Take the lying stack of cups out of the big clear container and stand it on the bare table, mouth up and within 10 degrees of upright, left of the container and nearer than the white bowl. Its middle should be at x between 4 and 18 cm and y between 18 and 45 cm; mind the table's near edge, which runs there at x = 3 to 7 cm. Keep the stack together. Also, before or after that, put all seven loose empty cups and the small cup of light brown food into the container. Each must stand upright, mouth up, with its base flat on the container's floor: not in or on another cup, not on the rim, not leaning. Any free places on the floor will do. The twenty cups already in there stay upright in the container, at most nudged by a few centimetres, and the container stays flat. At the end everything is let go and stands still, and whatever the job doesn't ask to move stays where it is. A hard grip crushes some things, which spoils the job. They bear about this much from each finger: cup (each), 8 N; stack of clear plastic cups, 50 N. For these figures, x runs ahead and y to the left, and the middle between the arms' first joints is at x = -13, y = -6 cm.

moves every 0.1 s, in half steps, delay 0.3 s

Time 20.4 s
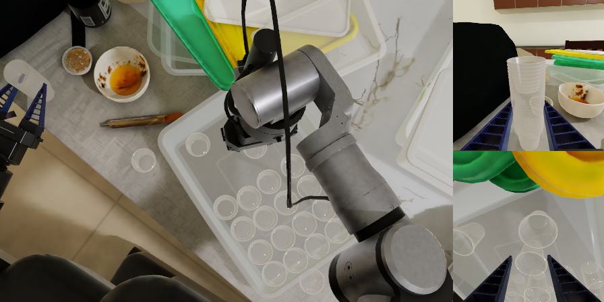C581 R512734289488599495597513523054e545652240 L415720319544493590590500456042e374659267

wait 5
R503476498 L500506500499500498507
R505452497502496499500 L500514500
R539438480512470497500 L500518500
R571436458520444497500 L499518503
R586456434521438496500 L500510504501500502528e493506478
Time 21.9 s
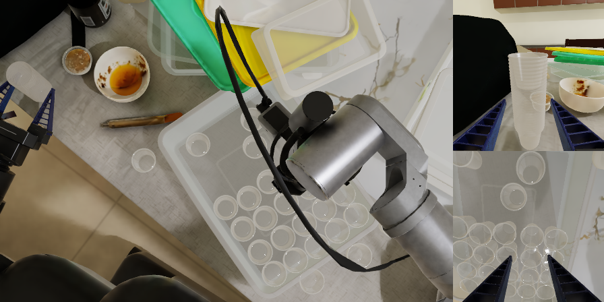C581 R534720275491599507576502565054e573645220 L415723319544493590590500456069e374662263

R615502442509512506500 Le493500485
R613506446510516508500 Le492500484
R583518460509514506500
R559530473505512504500
R521520489
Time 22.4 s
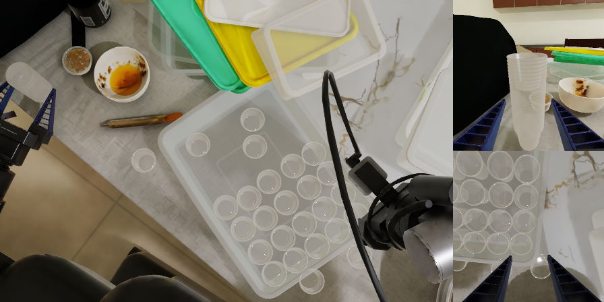C581 R564720258485597518578500563054e589639188 L415723319544493590590500456070e373662262

R510506496
hold
hold
hold
hold
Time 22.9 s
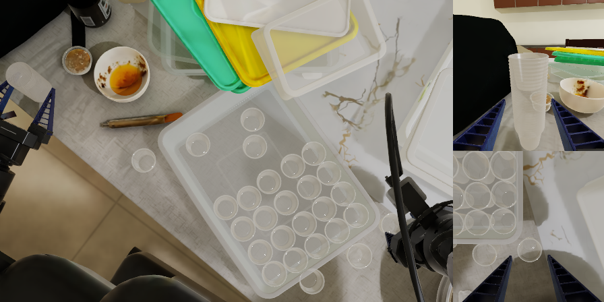C581 R574724253484596522582500558054e589636178 L415723319543493590590500456070e373661261

R498522501 L490502480492500505500
R498548501 L480506461480500510500
R496556498498500501495 L475510433462502519500
R498550497498500501495 L478510412452504525500
R499528498500500500494 L531508422450512529500
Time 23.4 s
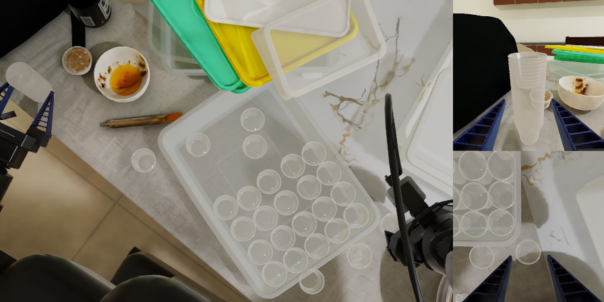C581 R574727254484596523582500558054e589638178 L413723317544498590590500456070e371658262

R499510498499500498494 L585506440449522532500
R500500500500500500494 L615496454454532529500
R496500500500498500494 L624494458459538528500
R498500501500500500494 L623488463469546522495
R500500500500500500495 L623482466476554518495
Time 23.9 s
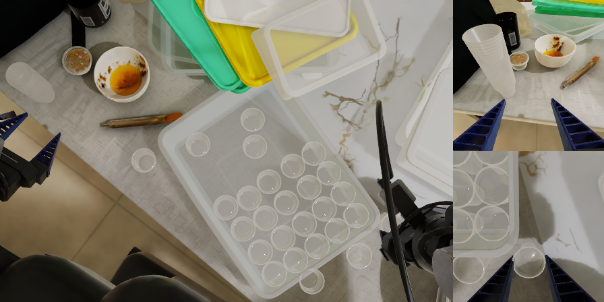C581 R574735253484596522582500558044e588642179 L423727297548553570581504442070e367633271

L606484469485558517494
L605478472489562509494
R503474498500500500495 L586484479494558506494
R507448496500500500507 L576482486498554501494
R510434501 L551488492501540502495
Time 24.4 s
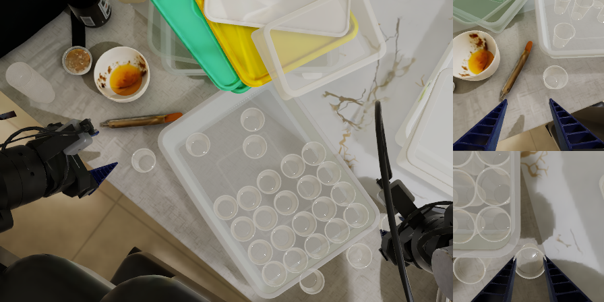C581 R574735253484596523582500558040e588641179 L451726286559576527542500409062e373619281

R504436502 L538488497502530499500
R502462503 L519496500502514499500
R502488503 L506498506
hold
hold
